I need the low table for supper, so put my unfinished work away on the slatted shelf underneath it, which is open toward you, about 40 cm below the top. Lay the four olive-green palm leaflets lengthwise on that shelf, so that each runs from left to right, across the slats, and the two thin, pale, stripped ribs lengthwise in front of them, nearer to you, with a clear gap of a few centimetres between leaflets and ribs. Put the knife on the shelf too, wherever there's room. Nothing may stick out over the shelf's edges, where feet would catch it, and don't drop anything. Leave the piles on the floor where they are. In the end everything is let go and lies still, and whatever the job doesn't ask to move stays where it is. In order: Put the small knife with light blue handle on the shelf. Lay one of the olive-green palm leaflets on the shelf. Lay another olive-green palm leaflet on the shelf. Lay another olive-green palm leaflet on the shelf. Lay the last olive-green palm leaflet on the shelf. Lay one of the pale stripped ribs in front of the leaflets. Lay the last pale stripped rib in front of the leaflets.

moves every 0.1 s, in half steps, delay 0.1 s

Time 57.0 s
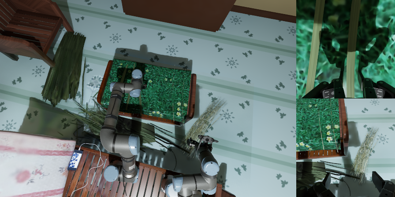C572 R586769267510589545597502475088 L484826379500600500600500507035

L499506498
L499506498
L499506498
L499506498
L499506498
L499506498
L499506498
L499506498
L499506498
L499506498
L499506498
L499502498
L499498498
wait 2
L500498500500500500465
L501498502500500500465
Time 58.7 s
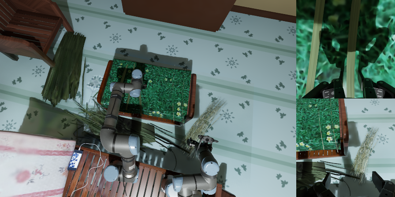C572 R586769267510589545597502475088 L484826379500600499600500507035

L501498502500500500465
hold
L500500500500500500478
L500500500500500500482
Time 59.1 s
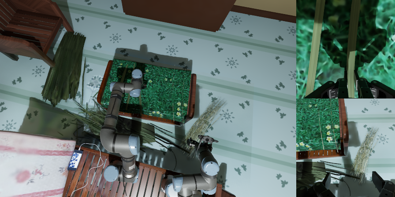C572 R586769267510589545597502475088 L484826380500600499600500507018

L500500500500500500482
L500488500500500500482
L500476500
L499466498
L499456498
L499450498
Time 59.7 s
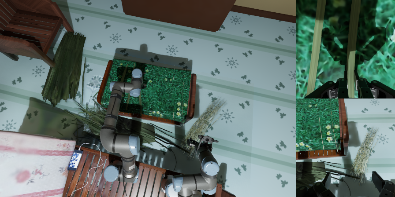C572 R586769267510589545597502475088 L484824380500600499600500507018

L499450498
L499462498
L499474498
L500482500
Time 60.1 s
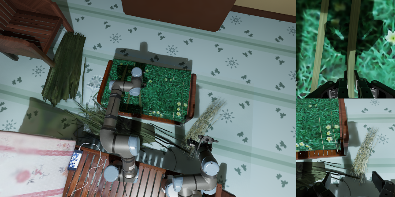C572 R586769267510589545597502475088 L484819379500600499600500507018

L500488500
L500492500
L500494500
hold
